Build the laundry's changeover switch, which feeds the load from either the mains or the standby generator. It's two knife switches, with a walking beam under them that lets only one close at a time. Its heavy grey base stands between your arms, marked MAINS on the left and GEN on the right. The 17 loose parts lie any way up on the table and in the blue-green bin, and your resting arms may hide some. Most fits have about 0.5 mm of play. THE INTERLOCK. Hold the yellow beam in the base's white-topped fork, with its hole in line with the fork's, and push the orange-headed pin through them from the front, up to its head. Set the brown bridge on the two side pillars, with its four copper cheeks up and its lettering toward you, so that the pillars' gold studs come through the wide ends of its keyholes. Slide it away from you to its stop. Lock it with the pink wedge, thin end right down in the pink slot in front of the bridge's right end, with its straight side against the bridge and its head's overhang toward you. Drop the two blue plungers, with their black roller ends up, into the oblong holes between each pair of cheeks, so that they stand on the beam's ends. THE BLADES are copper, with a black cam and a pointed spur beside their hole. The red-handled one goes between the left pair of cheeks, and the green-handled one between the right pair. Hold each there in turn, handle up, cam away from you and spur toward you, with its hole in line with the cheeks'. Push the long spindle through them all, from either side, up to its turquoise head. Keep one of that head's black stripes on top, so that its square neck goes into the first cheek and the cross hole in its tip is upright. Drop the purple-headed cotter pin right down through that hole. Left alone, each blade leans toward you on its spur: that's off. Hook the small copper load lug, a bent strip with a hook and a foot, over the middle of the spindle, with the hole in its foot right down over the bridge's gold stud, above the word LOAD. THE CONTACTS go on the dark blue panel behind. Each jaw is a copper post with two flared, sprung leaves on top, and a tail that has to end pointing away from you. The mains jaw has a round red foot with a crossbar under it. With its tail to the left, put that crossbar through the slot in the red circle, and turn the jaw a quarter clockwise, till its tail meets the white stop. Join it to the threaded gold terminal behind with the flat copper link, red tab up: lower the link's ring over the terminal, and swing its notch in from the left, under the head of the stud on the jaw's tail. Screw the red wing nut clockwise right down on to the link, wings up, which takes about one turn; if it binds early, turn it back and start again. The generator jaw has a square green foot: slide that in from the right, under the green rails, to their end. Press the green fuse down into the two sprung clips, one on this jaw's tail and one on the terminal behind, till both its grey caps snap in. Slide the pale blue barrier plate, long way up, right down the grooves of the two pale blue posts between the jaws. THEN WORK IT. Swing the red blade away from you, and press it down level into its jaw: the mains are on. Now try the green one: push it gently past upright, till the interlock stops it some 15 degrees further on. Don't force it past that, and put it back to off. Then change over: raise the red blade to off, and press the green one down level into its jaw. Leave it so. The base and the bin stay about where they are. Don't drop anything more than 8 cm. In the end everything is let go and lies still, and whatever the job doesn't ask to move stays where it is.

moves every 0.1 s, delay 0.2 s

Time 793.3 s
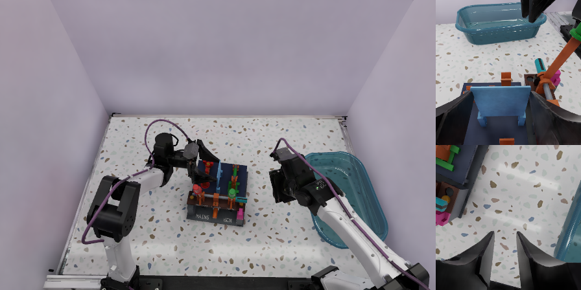C556 R550706345483582555595500530027 L501705365599501486486500401071

L502505502
L504506501
L504507499
L504508497
L502509497
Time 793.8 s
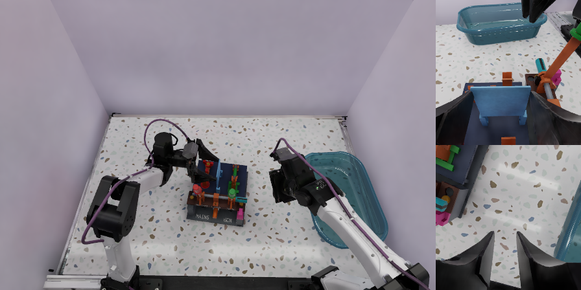C556 R550706345483582555595500530027 L500705365599501486486501401071

L500510496
L500513497
L500516496
L501518496
L502521497
L502523497
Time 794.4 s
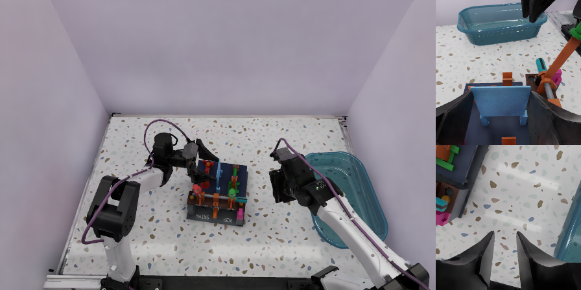C556 R550706345483582555595500530027 L500705365599501486486502401071

L502526498
L502528498497500501490
L502531498496500501490
L502533499495499502490
L502534498495499502490
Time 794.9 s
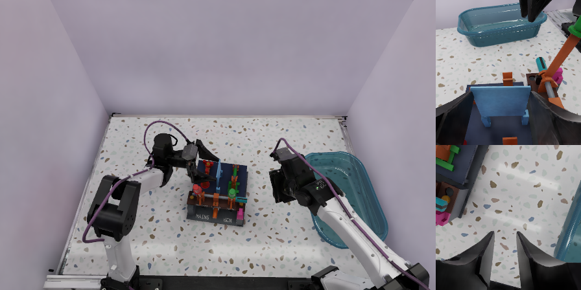C556 R550706345483582555595500530027 L501706365599501485485506401071

L502535498493498502490
L502538498493498502490
L502537498492498503490
L500500500500500500490
L500500500500500500490
